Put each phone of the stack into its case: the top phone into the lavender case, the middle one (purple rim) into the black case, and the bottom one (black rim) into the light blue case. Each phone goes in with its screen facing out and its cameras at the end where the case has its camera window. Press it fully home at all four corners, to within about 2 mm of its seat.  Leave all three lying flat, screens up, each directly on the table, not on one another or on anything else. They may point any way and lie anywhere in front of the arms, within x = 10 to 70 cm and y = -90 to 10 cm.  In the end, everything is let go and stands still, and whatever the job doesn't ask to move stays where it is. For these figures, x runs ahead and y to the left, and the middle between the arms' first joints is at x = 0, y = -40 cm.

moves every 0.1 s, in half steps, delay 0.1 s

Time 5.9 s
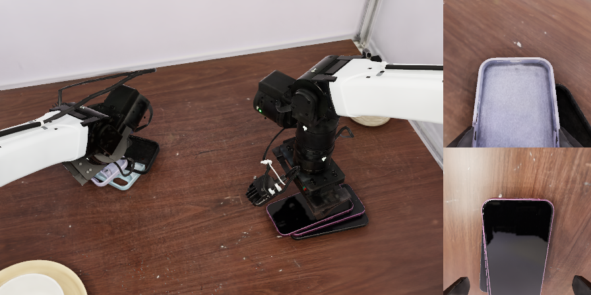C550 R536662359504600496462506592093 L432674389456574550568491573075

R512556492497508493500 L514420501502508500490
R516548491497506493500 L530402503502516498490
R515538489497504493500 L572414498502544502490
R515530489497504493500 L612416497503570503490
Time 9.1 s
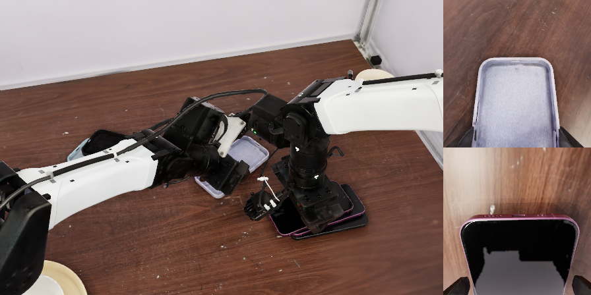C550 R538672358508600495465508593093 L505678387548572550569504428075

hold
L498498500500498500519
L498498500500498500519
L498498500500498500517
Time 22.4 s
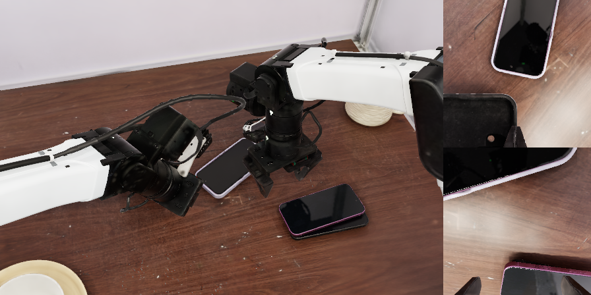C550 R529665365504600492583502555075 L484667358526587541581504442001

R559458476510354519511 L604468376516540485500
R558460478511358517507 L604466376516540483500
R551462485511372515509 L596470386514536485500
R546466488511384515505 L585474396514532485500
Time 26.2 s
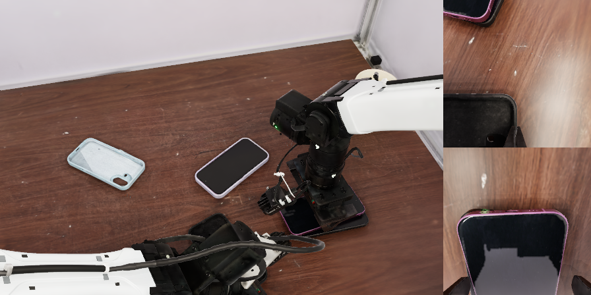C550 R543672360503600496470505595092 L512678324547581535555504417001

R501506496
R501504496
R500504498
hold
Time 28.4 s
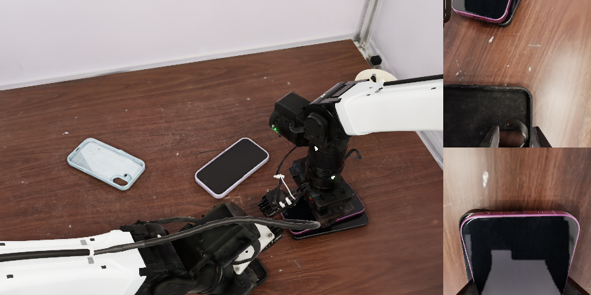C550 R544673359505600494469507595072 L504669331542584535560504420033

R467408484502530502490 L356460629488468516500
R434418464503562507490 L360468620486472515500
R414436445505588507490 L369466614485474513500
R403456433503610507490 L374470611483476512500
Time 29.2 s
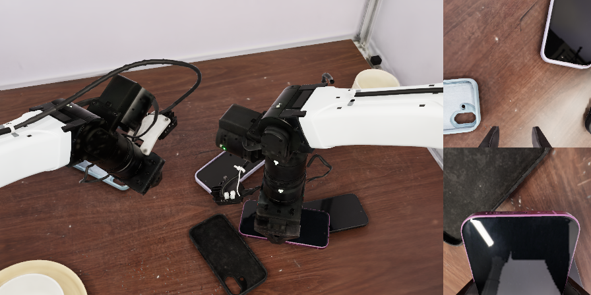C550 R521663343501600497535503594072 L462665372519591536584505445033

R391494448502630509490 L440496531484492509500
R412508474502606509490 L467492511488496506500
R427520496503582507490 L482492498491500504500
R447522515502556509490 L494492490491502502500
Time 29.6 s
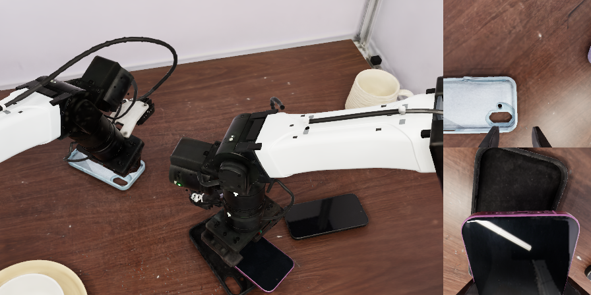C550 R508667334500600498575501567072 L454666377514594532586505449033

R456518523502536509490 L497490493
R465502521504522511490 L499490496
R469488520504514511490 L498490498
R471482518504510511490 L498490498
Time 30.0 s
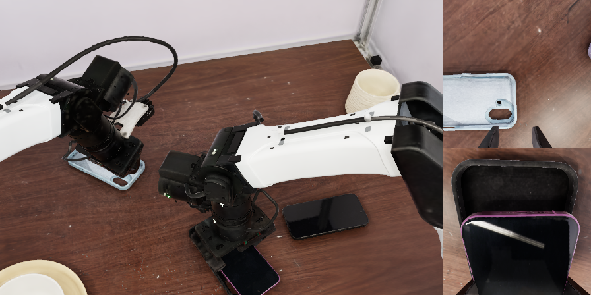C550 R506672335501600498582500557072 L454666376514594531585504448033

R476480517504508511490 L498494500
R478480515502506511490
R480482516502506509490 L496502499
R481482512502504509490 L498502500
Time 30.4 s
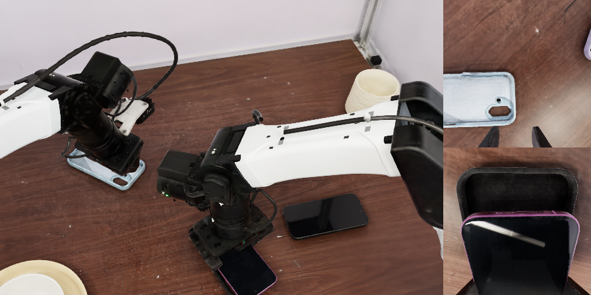C550 R505671335499600499583501556072 L454665375514595529585503447033

R488486509501504506490 L500500502
R497494505
hold
hold
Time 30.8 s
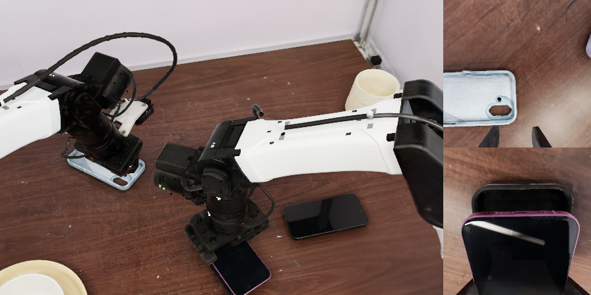C550 R503670337497600500584503554072 L454665375514595529585503448033

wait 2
R498500502
R494504507
R494506509
R491510512
R496516509
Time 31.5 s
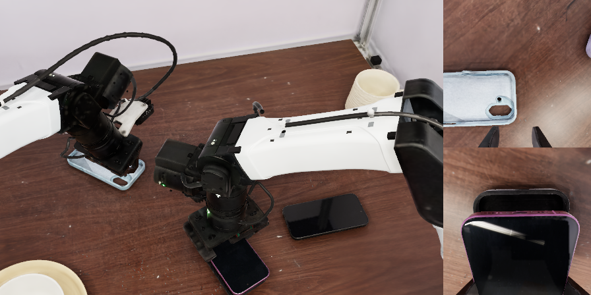C550 R503669337496600500584503554072 L454665375514595529585503448033

R496520507
R497518505
R497516505
R497514505
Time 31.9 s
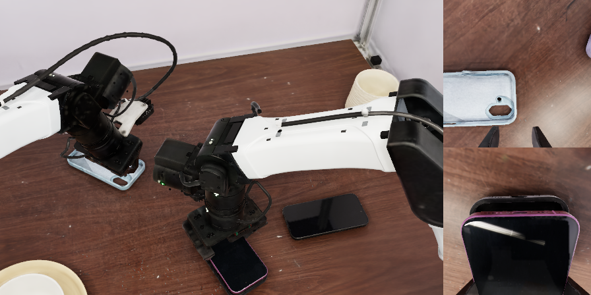C550 R502671338497600500585503553072 L454665375514595529585503448033

R495512503
R495510503
R496510501
R498510502
R498510502
R498508502
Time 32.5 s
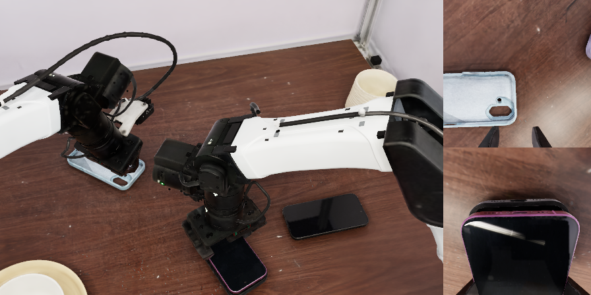C550 R502671339496600500585503553072 L454665376514595529585503448033

R500506500
hold
hold
hold
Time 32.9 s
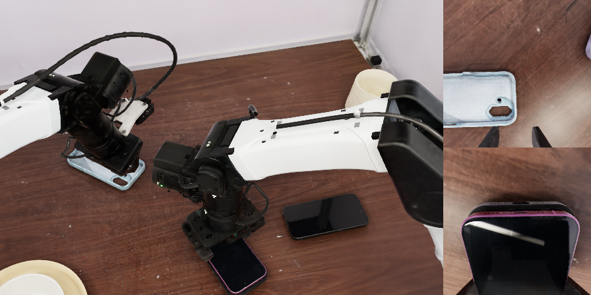C550 R502672339497600500584503554072 L454665376514595529585503448033

hold
R500498500500500500514 L503518507502496498500
R502498500500500500511 L506536512502494498500
R496478501503500505510 L507554516503492497500
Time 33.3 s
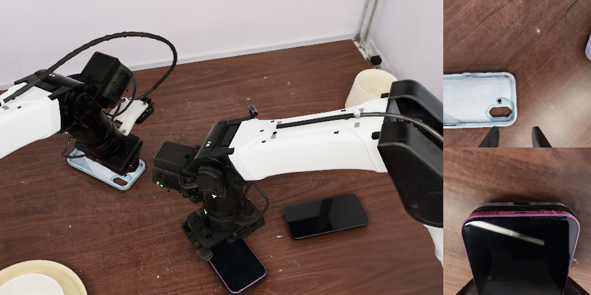C550 R502672339497600500584503554077 L455664377515594531585503448033

R493458505506500512500 L505574513500492498500
R494452501506500512500 L503578507498492502500
R497448497505500513500 L501570504498494502500
R500458492504500511500 L500550502
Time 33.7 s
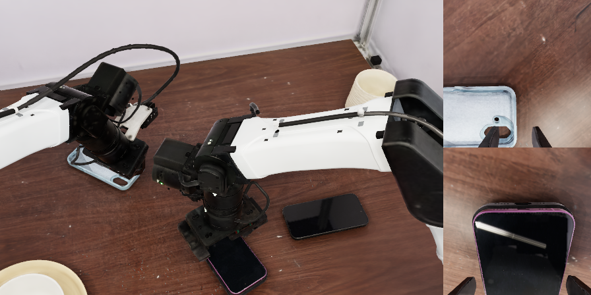C550 R501670339495600500584504554082 L456672379516593532586503450033

R507474487503500507500 L498540498
R511494486500500500474 L497530495
R515510487499502496474 L496526491
R517520488497502493468 L494526488495498503500
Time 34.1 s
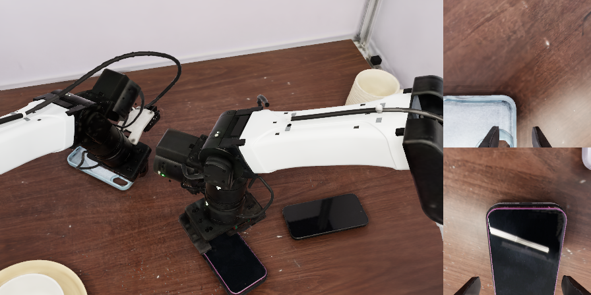C550 R500667339491600502584507554066 L457674381517593534587503450033

R519530488496502489485 L495526487493498503500
R520538486496502489490 L493526486493498503500
R522546486495502487500 L493526486493498505500
R520550486495502487500 L493522486495498505500
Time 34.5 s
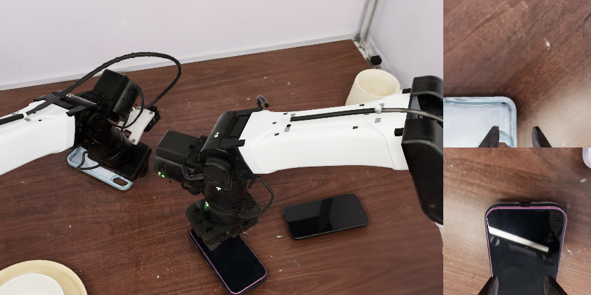C550 R501668339492600501584506554043 L457676380516593533587503450033

R520550486496502489500 L496516491
R517546488496502491500 L495506495
R517540488498502491500
R515532489497502493500 L498496502
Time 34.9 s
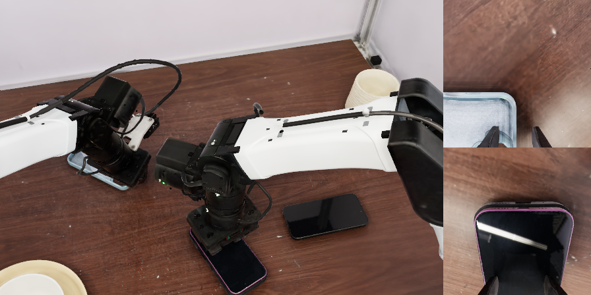C550 R501671339494600501584505554043 L456678379515594532587503451033

R515530489498502491500
R517528488498502491500
R517526488498502491500
R517526488498502491500
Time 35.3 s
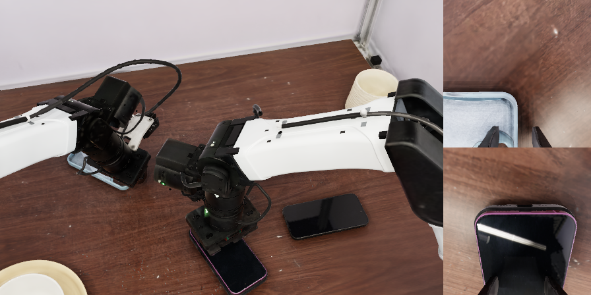C550 R501672339493600501584505554043 L456678379514594532587503451033

R517526488498502491500
R517526488498502491500
R515524487498500491500
R515520487495500493500
R510512490497500493500
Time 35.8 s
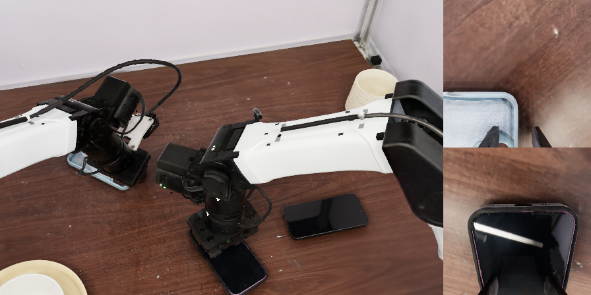C550 R501673339494600501584505554043 L456678379514594532587503451033

R512512491497500493500
R512514491497500493500
R512512491497500493500
R512512491497500493500
R512514491497500493500
R512514491497500493500
R512514491495500493500
R512514491495500493500
R512512491497500493500
R512498491497500493500
R514482491497500493500
R524472475497500493500
R532464460497500495500
R544466442497498495500
R550470433
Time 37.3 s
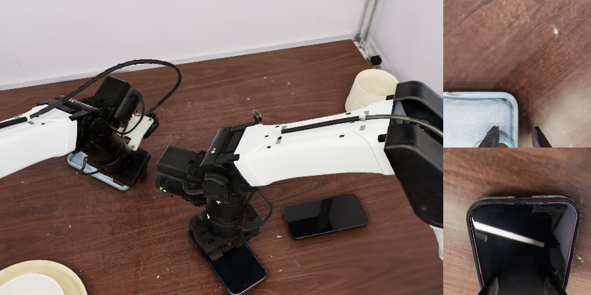C550 R504673335496600500584503554043 L456678379514594532587503451033

R539476447
R524484465
R507490485501502504500
R499494494501502504500
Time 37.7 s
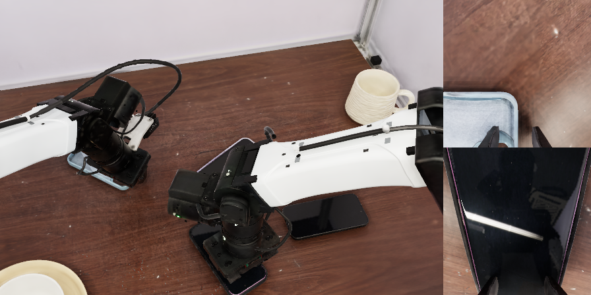C550 R509673328498600499584502554043 L456678379514594532587503451033

R499500496
R501506496
R503510495
R503514495
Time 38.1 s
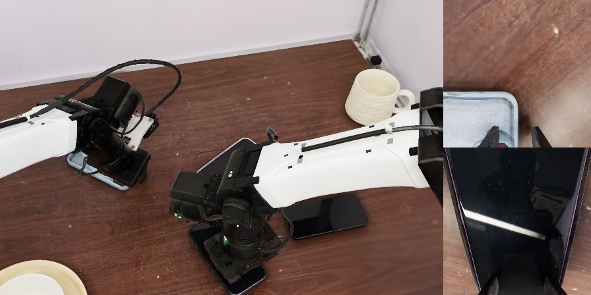C550 R509673328497600500584502554043 L456678379514594532587503451033

R503514495
R503512495
R503512495
R503512495
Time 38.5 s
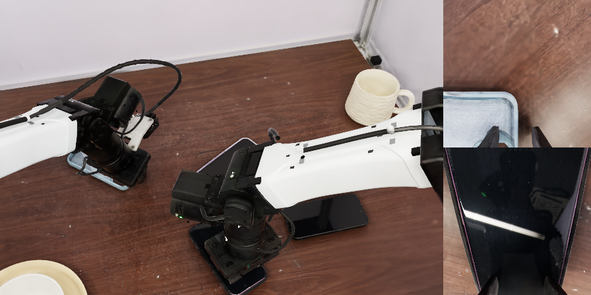C550 R509673328497600500584503554043 L456678379514594532587503451033

R503512495
R503512495
R503512495
R503512495
R503512495
R503512495
R503512495
R503512495
R503512495
R503488495 L502498500500500498467
R503462495 L502498500500500498467
R514434503500490500500 L502498500500500498480
R522406513500478500500
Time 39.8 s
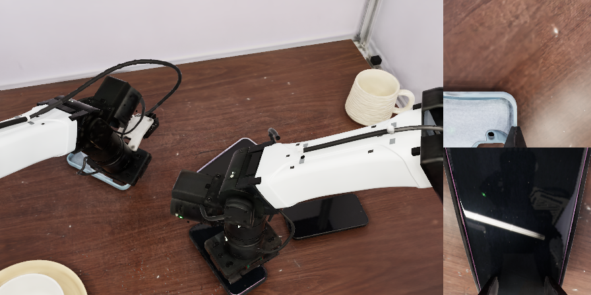C550 R510673328497600500584502553043 L456678379514594532587503451001

R549404538502450502514 L500472502
R567408565502424509514 L500444502
R591428584502404511522 L507420487500502500500
R611456587501390504513 L516400475502506498500
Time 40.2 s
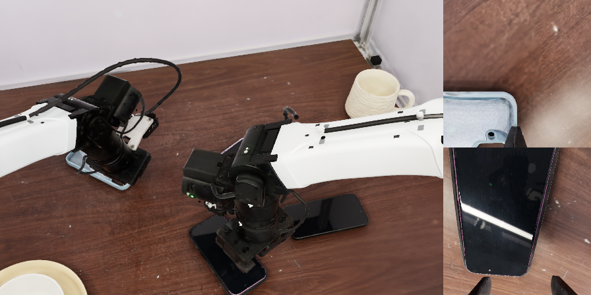C550 R518664335498600498570503571060 L456675379514594531587503451001

R613474581500378500520 L534418432502514498500
R607478578502374500512 L551444393502524498500
R596476573503378505517 L571480350500534500500
R589472568505384507510 L582506330500538502500
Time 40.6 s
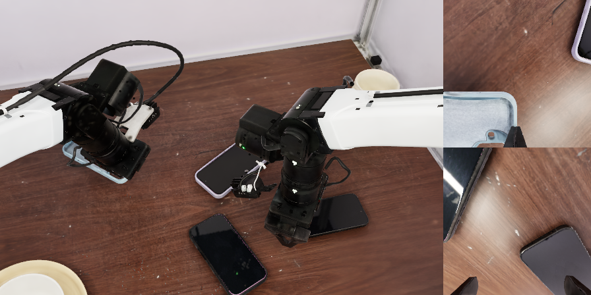C550 R536665349501600494529505596082 L461664366517594530583503444001

R567470556506400508511 L587516335502540500500
R553472547507414506506 L587514343505538497500
R530474529507440506500 L583508353507536495500
R514476518507460506500 L580506358508534494500
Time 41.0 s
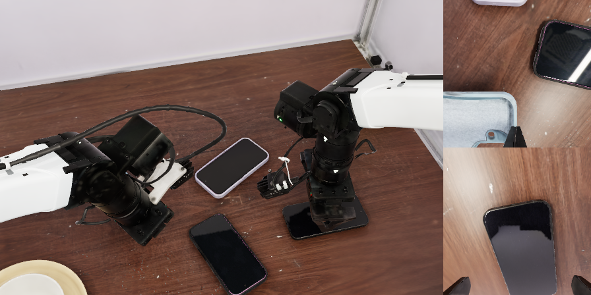C550 R545665356501600494495506600092 L472666341521595524570503428001

R506474510507476506500 L571508379508528494500
R502474509507486506500 L560512397505522495500
R502474509507492506500 L539530437505512497500
R502474511507494504500 L523546464505504497500
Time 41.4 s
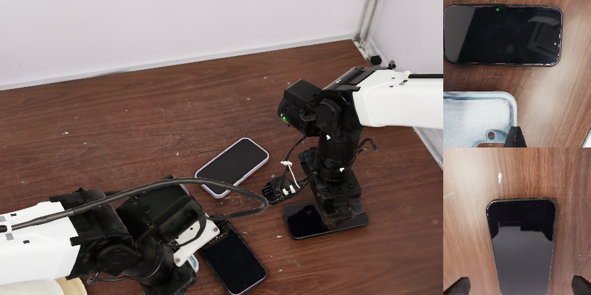C550 R545665357502600493483507598092 L484666320527594521555502416001

R502476509507496504500 L507562489
R503482507 L502570502504496499500
R501490504 L504562509504496499500
R502496502 L506560512
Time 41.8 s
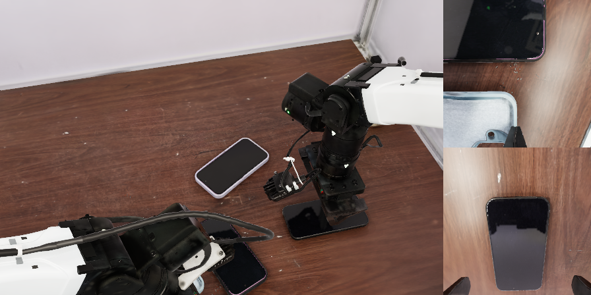C550 R545662357499600497480503598092 L486672316529593521553503415001

L503552507
L499546504
R497498503 L497538503
R497498503 L495536503
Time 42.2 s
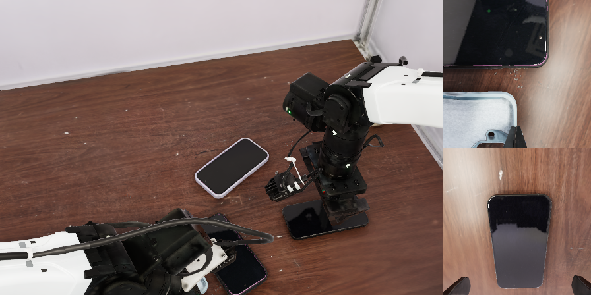C550 R546662357500600496480504598092 L487674317531593522553503415001

R497498503 L494536501499496506500
L494536501499496506500
L492534500499496506500
L492522500
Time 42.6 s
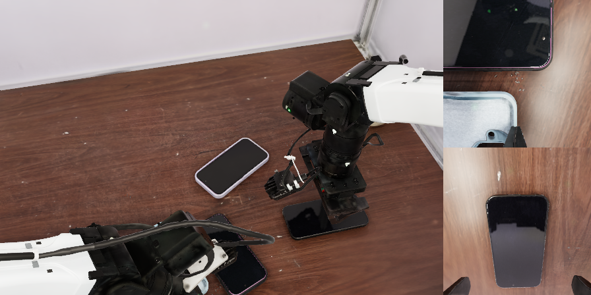C550 R546661358499600497480503598092 L486678317529593522554504416001

L498508502
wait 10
R498522500
R498540498498500498500
R498558498
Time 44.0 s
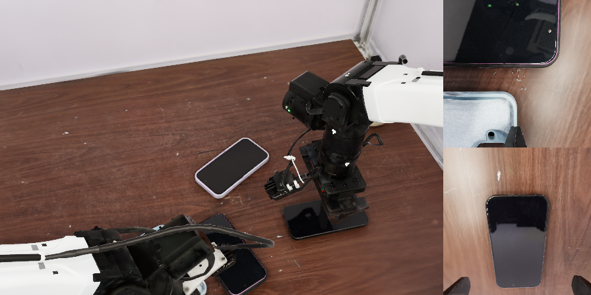C550 R546662358500600496480504598092 L486678317528593523555504416001

R501572494497500497500
R502568492
R499558496
R498544498
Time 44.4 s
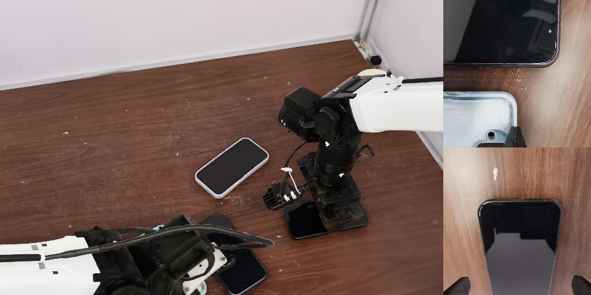C550 R546670357502600494480507598092 L486678317528593523555504416001

R498536498
R501528496
R502522492
R504518491
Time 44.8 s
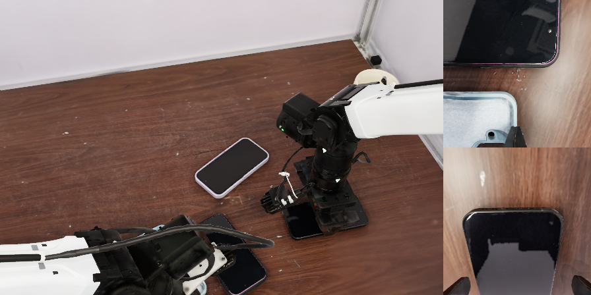C550 R545673358501600495480505598092 L486678317528593523555504416001

R505516489
R507516489
R507514487
R506512491
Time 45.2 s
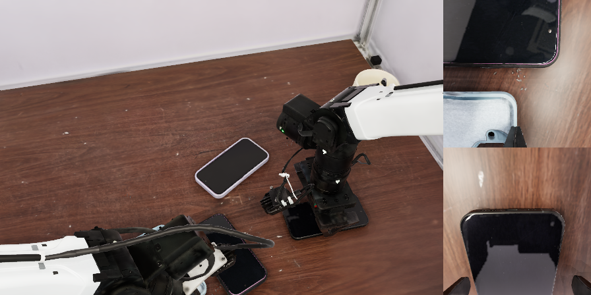C550 R545674358501600495480505598092 L486678317528593523555504416001

R501506494
hold
hold
hold
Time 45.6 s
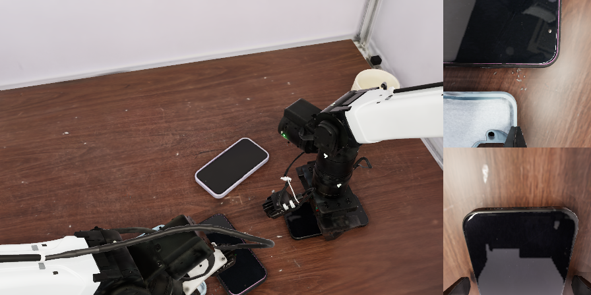C550 R546675357501600495481505598092 L486678317528593523555504416001

hold
hold
R500500498500498500463 L500502500500502500534
R500500498500498500463 L500502500500502500534
R500500498500498500474 L498502498498502500527
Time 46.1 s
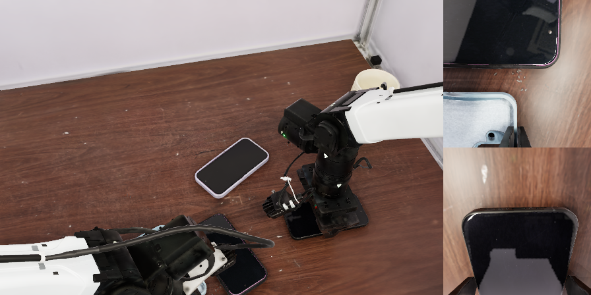C550 R546675357501600495481505598072 L486679317528593523555504417033

R500500500500498500484
R500500500500498500484 L501498496
R500500500500498500484 L501498496
L501474496
L499450496
R500474500 L487422505500498500500
R500450500 L476394515500492500500
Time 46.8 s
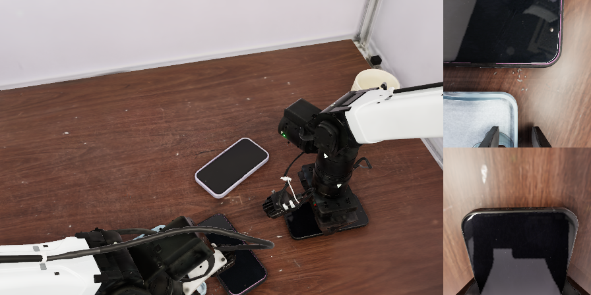C550 R546675357501600495481505598072 L485679317527594522555504416033

R481422494502508500490 L442392548503480495513
R464396488502516502490 L411404576506468493513
R414400474505542505490 L376434595504458493518
R381420456505566507490 L355462594500454498510
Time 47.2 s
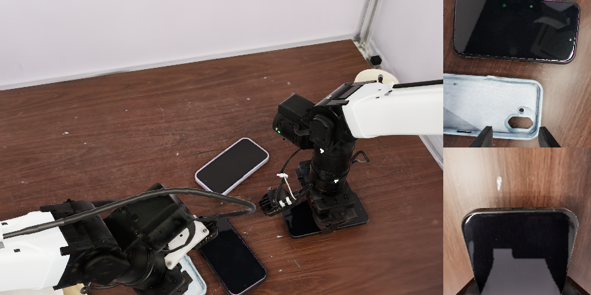C550 R543669356502600494482507598072 L478667325527593527563504423047

R360450437503586505490 L351480585498454500517
R350474429498600502490 L356480584500456498511
R350486431496610501490 L362474585503456497517
R344484436497616503490 L363470588505456495510
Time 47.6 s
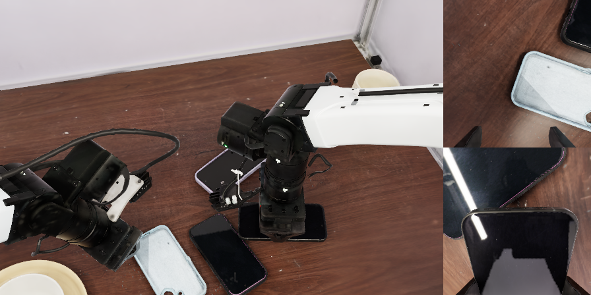C550 R518664344500600497516503599072 L451666342517593533583504445068

R342478437499618506490 L369468587507458495516
R342474437501618506490 L376468586507460495510
R357480445499608506490 L393466580507466495513
R373488453499600504490 L410464580509472496507
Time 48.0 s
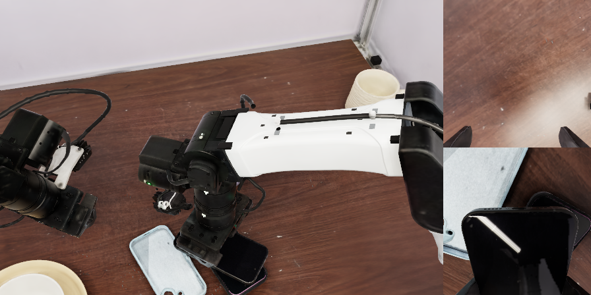C550 R496664334496600499554503584072 L431665352510593537593504465084

R413504478498580502490 L433470567507478495508
R439516498498562500490 L449478552505484497500
R468520515498542498490 L472482533503490497500
R479516522500528500490 L489480522
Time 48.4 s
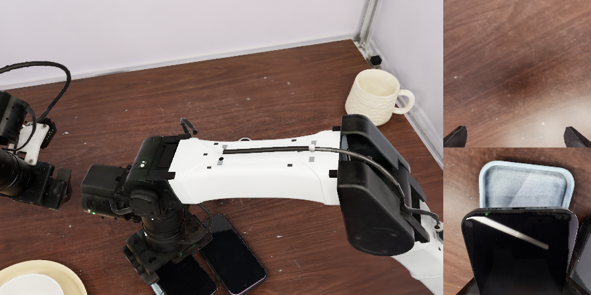C550 R480669328496600500579503561072 L418664361505592540597504478092

R485500521502518502490 L501478515
R488486518503512505490 L503478513
R486478517503510507490 L503478513
R486478517503508507490 L502482511
